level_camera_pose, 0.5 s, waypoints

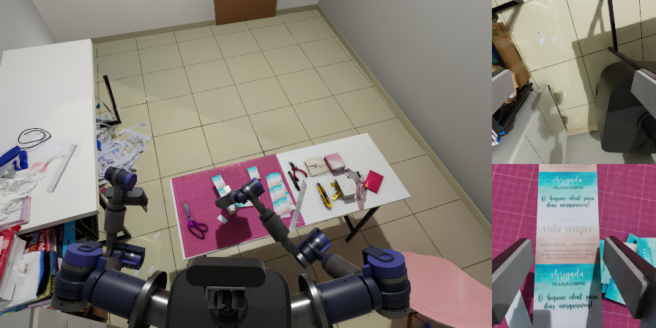R -90 1305 667, -23 87 44, 89 0 46, 51. L -516 1256 582, -2 100 -1, 100 2 -1, 90. Camera 1381, 0 83 55, 100 0 0
R477826417477587544589500546051 L371814395498600499600502499090

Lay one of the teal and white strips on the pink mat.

R462835427475587543587500550048
